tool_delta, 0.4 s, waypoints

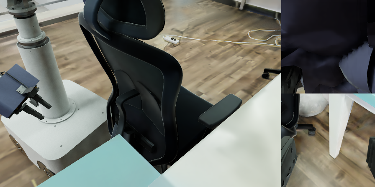R -299 479 488, 70 70 -11, -15 -1 -99, 41. L -81 745 1232, 49 30 -82, -86 0 -52, 29. Camera 1353, 0 64 77, 100 0 0

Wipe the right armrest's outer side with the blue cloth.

R500500500500500500501 L500506502500500500471
